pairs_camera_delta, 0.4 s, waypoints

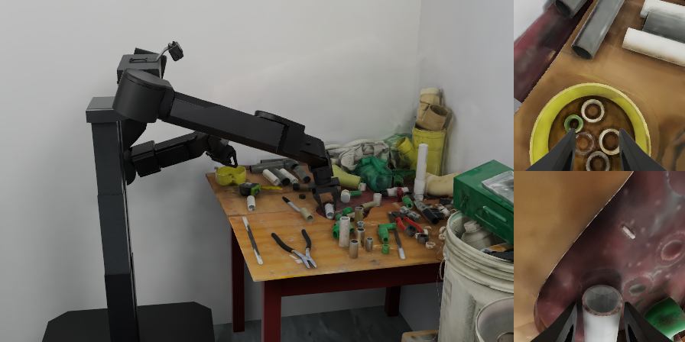R 237 122 1989, 22 95 22, 97 -21 -11, 37. L -92 -27 2213, 50 54 68, 66 27 -70, 34. Camera 797, 0 -94 -34

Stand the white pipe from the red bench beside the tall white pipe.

R: position x=+1 y=+0 z=-1 rotation rx=+0.5 ry=-0.2 rz=+0.4 grip=-16 | L: position x=-38 y=-38 z=-3 rotation rx=+11.7 ry=-4.0 rz=-14.6 grip=-1
